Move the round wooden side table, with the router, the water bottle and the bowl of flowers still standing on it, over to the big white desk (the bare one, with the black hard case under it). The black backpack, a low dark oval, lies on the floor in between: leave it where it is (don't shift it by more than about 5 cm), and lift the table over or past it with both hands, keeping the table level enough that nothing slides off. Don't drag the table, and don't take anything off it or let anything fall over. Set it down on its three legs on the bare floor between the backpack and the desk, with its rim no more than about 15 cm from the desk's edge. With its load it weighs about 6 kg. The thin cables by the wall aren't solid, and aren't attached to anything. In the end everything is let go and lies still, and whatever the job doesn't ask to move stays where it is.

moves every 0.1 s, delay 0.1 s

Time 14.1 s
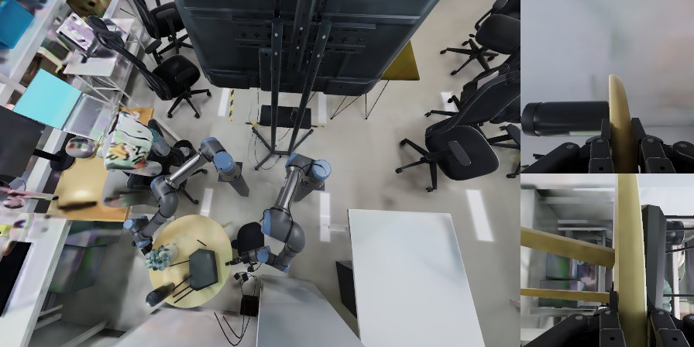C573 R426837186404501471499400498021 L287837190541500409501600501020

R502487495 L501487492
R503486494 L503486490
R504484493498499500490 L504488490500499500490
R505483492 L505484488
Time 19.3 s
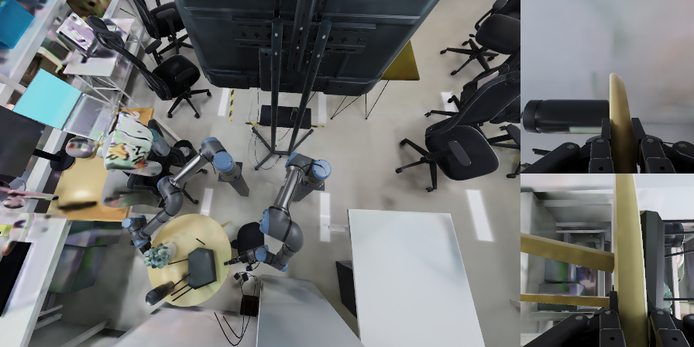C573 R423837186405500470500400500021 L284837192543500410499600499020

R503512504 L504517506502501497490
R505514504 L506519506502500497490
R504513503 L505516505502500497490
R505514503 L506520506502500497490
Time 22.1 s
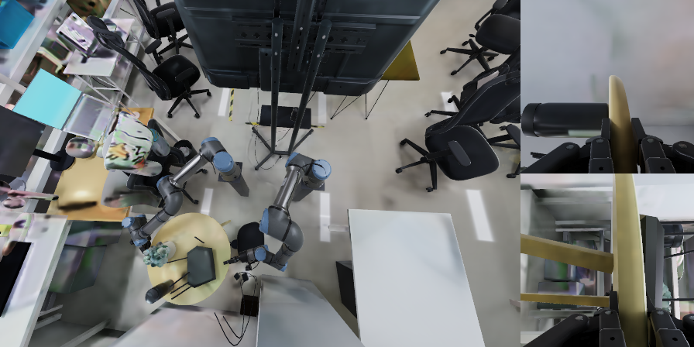C573 R422837188404500471500400500021 L283837193542500409499600500020

R506513498 L508518504502500497490
R506513498 L508517503502500497490
R506513497502498499490 L507515503502500497490
R505514496 L507521504502500497490
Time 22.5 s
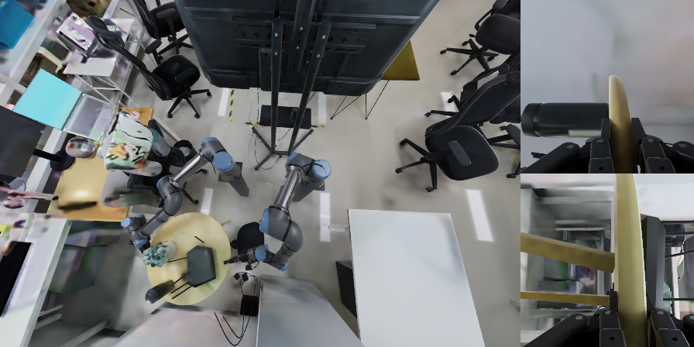C573 R422837188404500471500400500021 L283836193542500409499600499020

R507512499503498499490 L508516503502499497490
R508514497503498499490 L509520503502500497490
R508513497503498499490 L509515502502499497490
R507514498503498499490 L509519502502500497490
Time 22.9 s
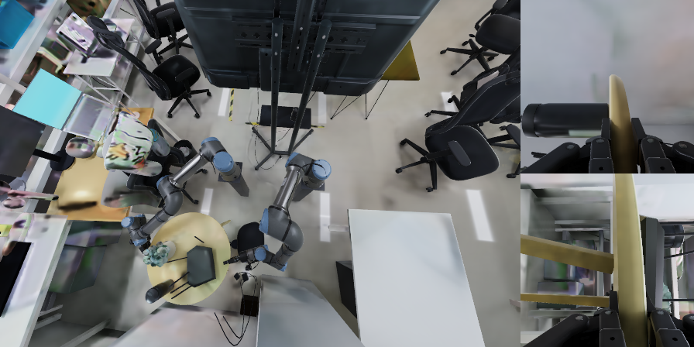C573 R422837188404500471500400500021 L283837193542500409500600499020

R508513497503498499490 L509515502502499497490
R507513497503498499490 L509518502502500497490
R508514497502498499490 L508515502502499498490
R507512497502498499490 L509518502502500497490
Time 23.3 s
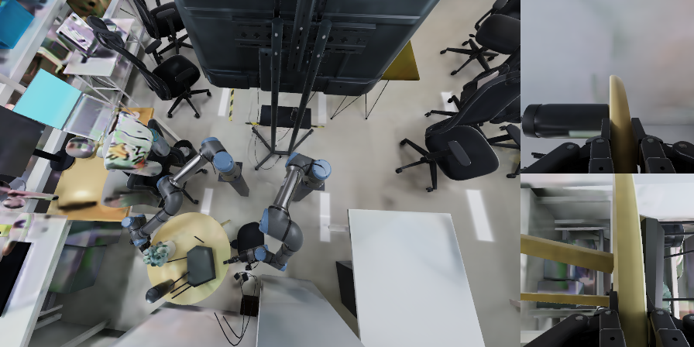C573 R422837188404500471500400500021 L283837193542500409500600500020

R508514497502498499490 L509515502502499498490
R507512497502498499490 L509518502502500497490
R508514497502498499490 L508515502502499497490
R508513498503498498490 L509517503502499497490
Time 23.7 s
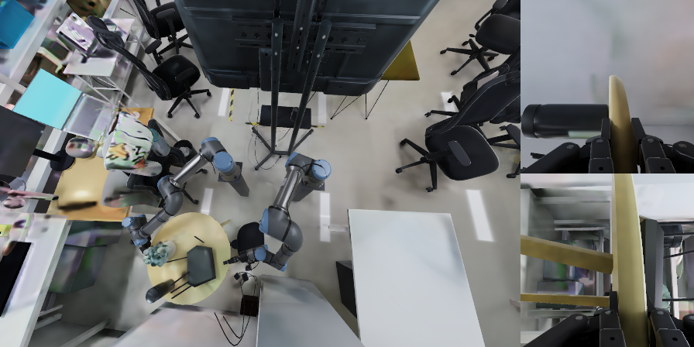C573 R422837187404499471501400500021 L283837193542500409500600500020

R507513500503499499490 L508518502502500497490
R507513498502499499490 L507516502502500497490
R506512500502499499490 L508518502502500497490
R506513498 L507516502502500497490
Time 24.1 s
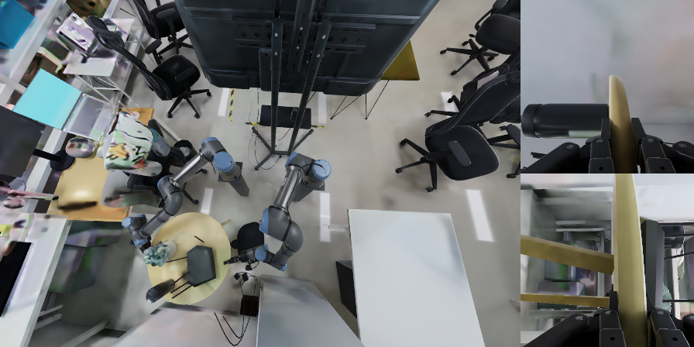C573 R422837187404500471500400500021 L283837193542500409500600500020

R506514500503498499478 L507515502502500497490
R506513499503498499479 L508518503502500497490
R506514499503498499479 L507517503502500497490
R505513498503498499479 L506515503
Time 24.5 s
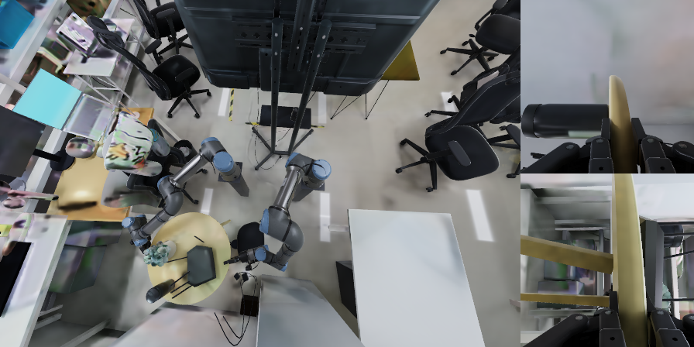C573 R422837188404500471500400500021 L284837193542500409500600500020

R505514498502498499490 L507518503502500497490
R505513497502498499490 L507515503
R505514499502499499490 L507518504
R506513498502498499490 L507516503
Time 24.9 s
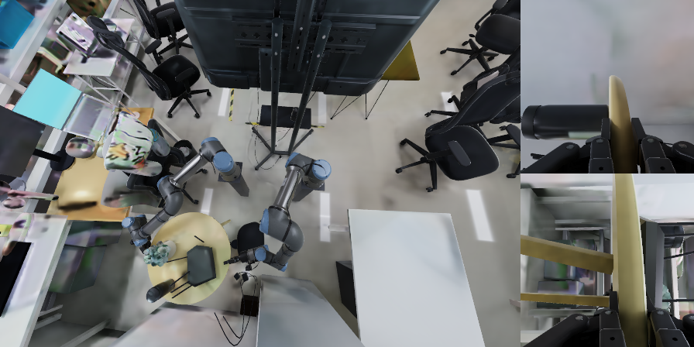C573 R422837188404500471500400500021 L284837193542500409500600500020

R505514497502498499490 L506515503
R504512496502498499490 L506518504502500497490
R505514500503499499490 L506515503
R504512498502498499490 L506518504
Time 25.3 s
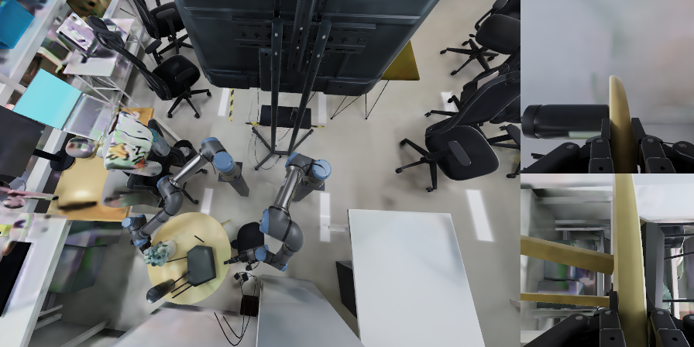C573 R422837187404500471500400500021 L284837193542500409500600500020

R505514501503499499490 L507515503
R505513500 L507518504
R506512501 L507517504502500498490
R506514501 L507515503
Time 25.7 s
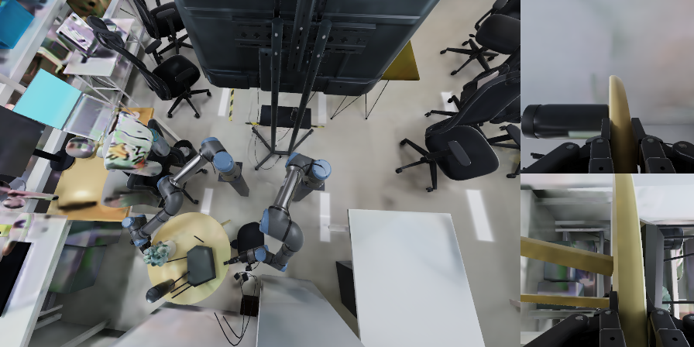C573 R422837187404500471500400500021 L283837193542500409500600500020

R506513501 L507518504
R506512501 L507517504
R506514501 L507515503
R505513500 L507518504502500497490
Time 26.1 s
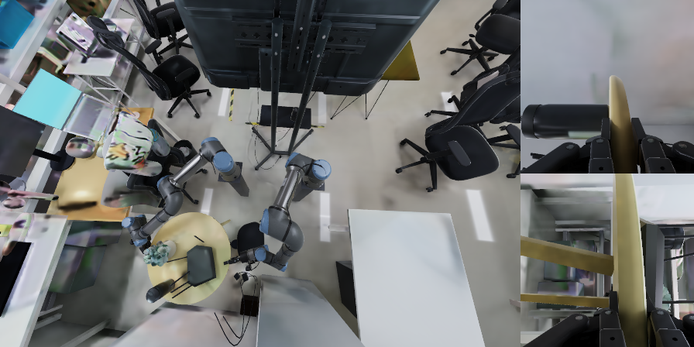C573 R422837187404500471500400500021 L284837193542500409499600500020

R505514500 L507515503502500497490
R505512498 L507518504502500497490
R506514500 L507515503502500497490
R505513499 L507519504502500497490
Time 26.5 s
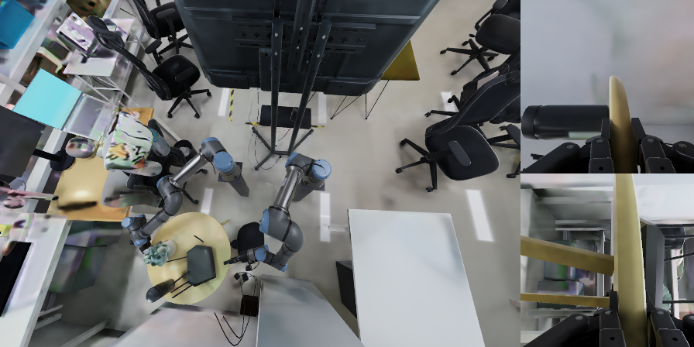C573 R422837187404500471500400500021 L283837193542500409500600500020

R506512500502498499490 L508517503502499497490
R506513500 L507519503502500497490
R505513499 L507516503502500497490
R506514500 L508518503502500497490
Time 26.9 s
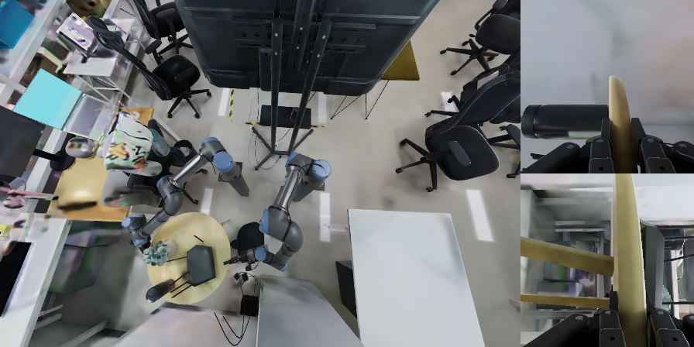C573 R422837187404500471501400500021 L283837193542500409500600500020

R506513500502498498490 L508515502502499497490
R507515498502498499490 L509519502502500497490
R507514499502498499490 L508515502502499497490
R507514499502498498490 L508515502502499497490
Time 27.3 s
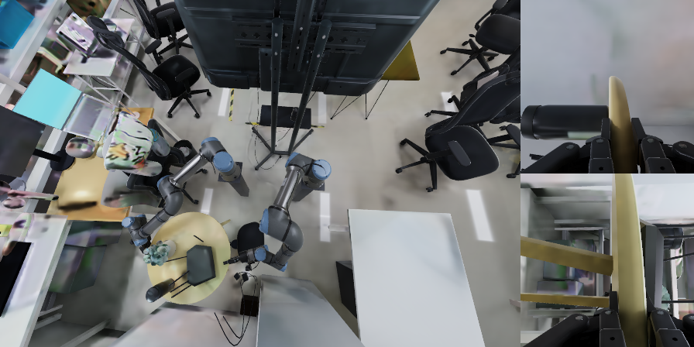C573 R422837187404499471501400500021 L283837193542500409499600499020

R506513503503499498490 L508520504502500497490
R507513500502499498490 L508515504502499497490
R506512502 L508518504502500497490
R507514501 L508515503502499497490
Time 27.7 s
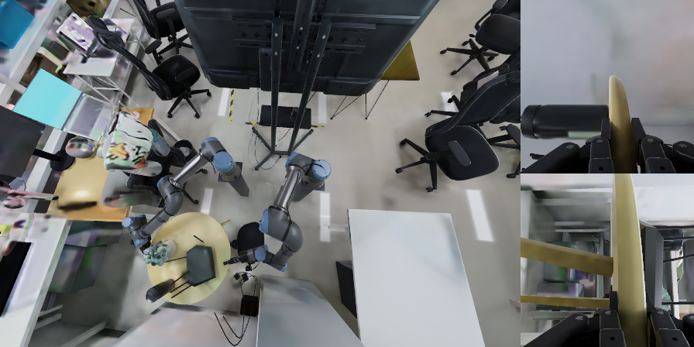C573 R422837187404500471500400500021 L283837193542500409500600499020

R506512501 L508519504502500497490
R507513501503498499490 L508517504502500497490
R506512499 L508518504502500498490
R506514500503498499490 L508515504
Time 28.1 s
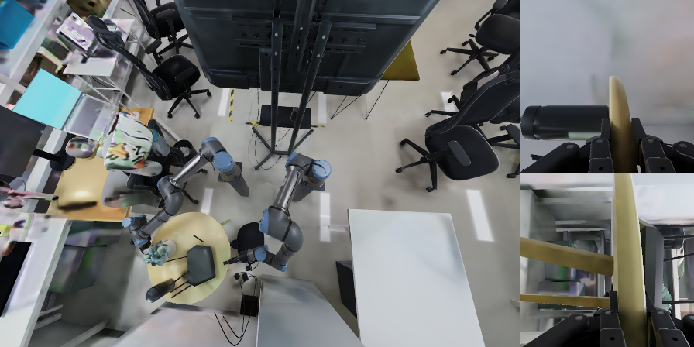C573 R422837187404500471500400500021 L283837193542500409500600500020

R505513498502498499490 L508518504
R506513499 L507517504
R505513499 L508517504502499497490
R504514499 L506515503
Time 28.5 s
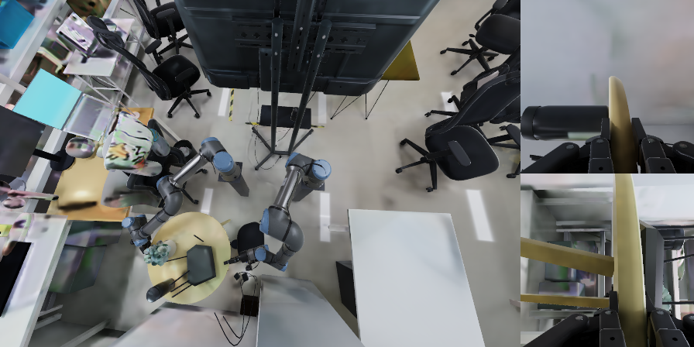C573 R423837188404500471500400500021 L284837193542500409500600500020

R504512499 L507518504502500497490
R504513499 L506516503
R504513499 L506515503502500497490
R504514501 L506518504502500497490
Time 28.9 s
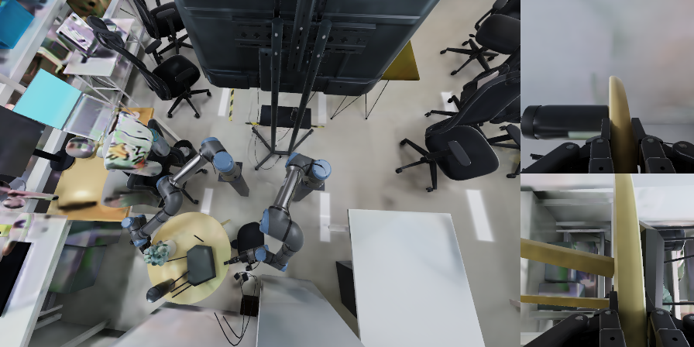C573 R423837187404500471500400500021 L284837193542500409500600500020

R504513500503499499490 L506515503
R504514501 L505515503
R504513500 L506515503
R504513501 L507518504
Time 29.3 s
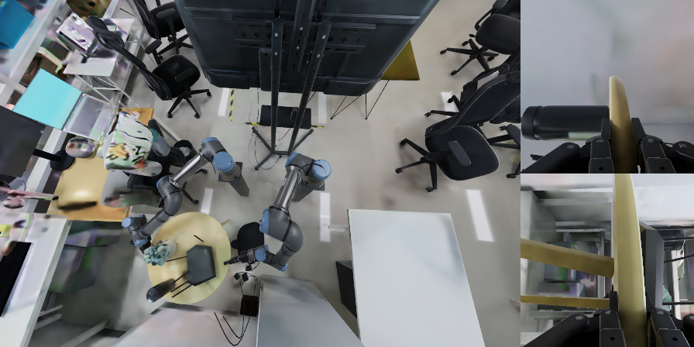C573 R422837187404500471500400500021 L284837193542500409500600500020

R505513502 L506517503
R504513500 L506515503
R505514502 L507517504
R504513500 L506516503
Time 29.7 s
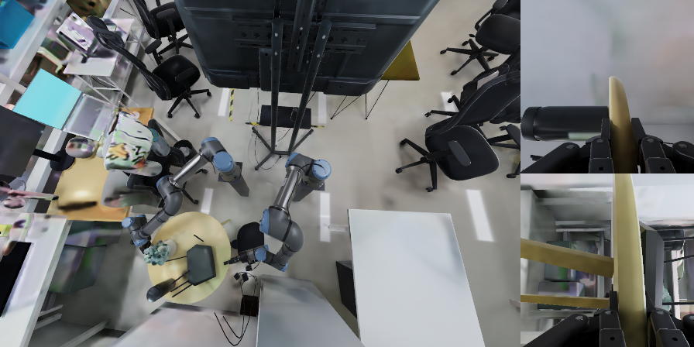C573 R423837187404500471500400500021 L284837193542500409500600500020

R504514500 L505515503
R504512502 L506518504
R505513503 L506517503
R504513501 L505515503
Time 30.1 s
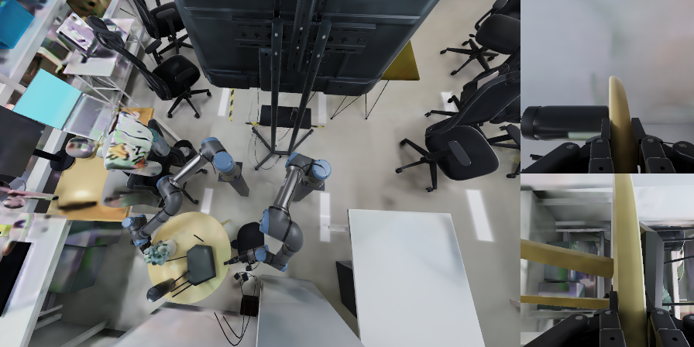C573 R423837187404500471500400500021 L284837193543500410500600500020

R504514501 L506519504
R504513500 L505515503
R503514502 L505518504
R504513502503499499490 L505515504
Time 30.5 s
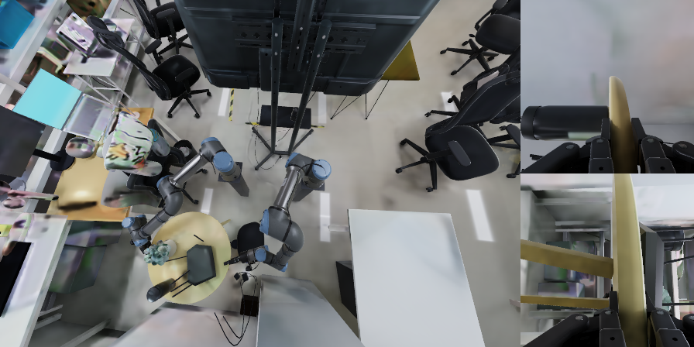C573 R423837187404500471500400500021 L284837193543500409500600500020

R504514502 L506518504
R504512500 L505517504
R504514500 L505515504
R504512501 L505518504
